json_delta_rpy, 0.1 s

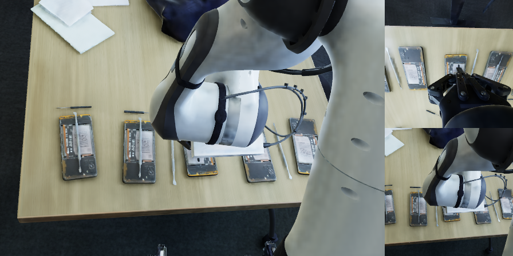R 441 -4 30, 0 0 -100, -6 100 0, 4. Camera -32 211 850, 53 -21 -82, -9 -98 19

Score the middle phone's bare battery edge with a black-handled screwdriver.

{"arm": {"position": {"x": -0.2, "y": -0.3, "z": -0.4}, "grip": 0.00}}
